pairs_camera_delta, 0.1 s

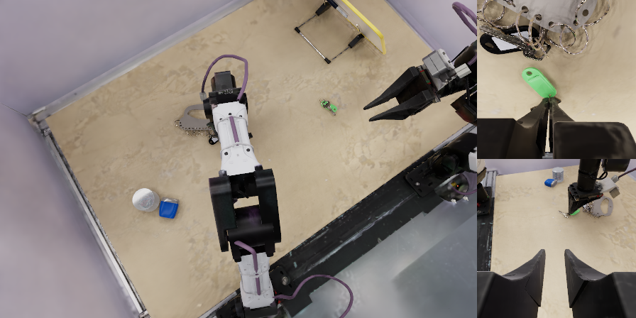R 295 -105 645, -95 32 -4, -32 -92 24, 24. L -5 -23 818, -1 23 97, 86 -49 12, 2. Camera 809, 0 -24 -97

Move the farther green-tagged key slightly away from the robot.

R: position x=+0 y=+0 z=+0 grip=+1 | L: position x=+0 y=+0 z=+0 grip=-2
